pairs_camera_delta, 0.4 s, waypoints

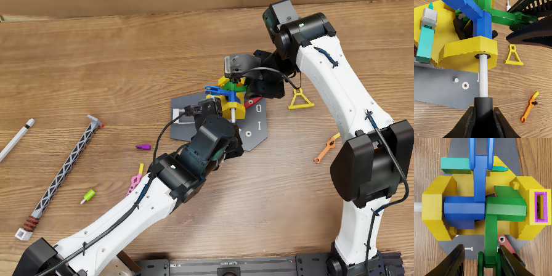R 99 -111 815, -40 30 86, -2 -95 32, 28. L 56 -16 782, 42 -39 82, 83 -21 -52, 15. Camera 900, -4 -33 -94

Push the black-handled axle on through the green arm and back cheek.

R: position x=+0 y=-3 z=-2 rotation rx=+0.3 ry=-0.5 rz=+0.8 grip=-1 | L: position x=-1 y=+6 z=+6 rotation rx=+1.9 ry=-0.4 rz=-0.7 grip=-15
